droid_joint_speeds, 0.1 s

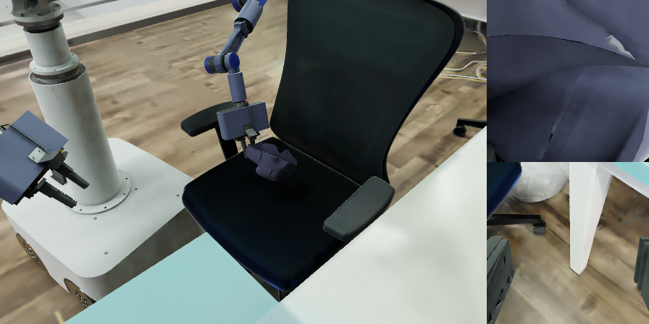R joints 9 26 3 -138 17 55 63, 374 -299 875, 63 34 -70, 48 -88 1, 41. L joints 13 54 -1 -102 -10 55 -61, 362 255 608, 38 -18 -91, -45 -89 -1, 18. Camera 906 -510 1353, -46 62 -64, 80 60 0

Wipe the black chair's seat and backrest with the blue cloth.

[0.00, 0.00, 0.00, 0.00, 0.00, 0.00, 0.00, 0.50, -0.02, 0.04, 0.01, 0.08, -0.02, -0.04, 0.01, 1.00]
